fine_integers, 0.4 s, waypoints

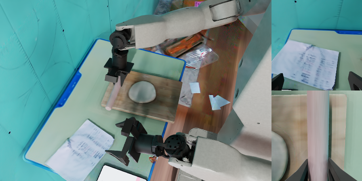R 545 -23 48, -1 27 -96, 100 6 1, 27. L 448 242 130, 93 0 -36, 2 -100 3, 89. Camera 275 528 868, 19 -54 -82, -94 -34 0
54514,-2318,4778,-20099,-21368,-2813,2682,44788,24157,13006,25788,458,17654,8938

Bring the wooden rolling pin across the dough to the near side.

54304,-2568,5357,-20160,-21438,-2854,2168,44788,24157,13006,25788,458,17654,8938
